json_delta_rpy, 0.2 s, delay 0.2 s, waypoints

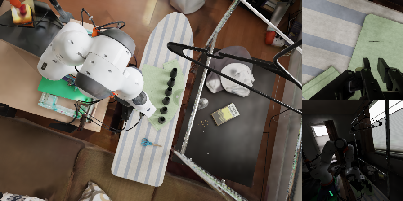R 334 -71 193, -1 0 -100, -33 94 1, 16. Camera 435 -202 1425, -5 15 -99, 95 30 0

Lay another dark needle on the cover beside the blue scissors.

{"arm": {"position": {"x": -19.9, "y": 50.6, "z": -0.9}, "rotation": {"roll": -0.2, "pitch": -0.5, "yaw": 3.7}, "grip": 0.25}}
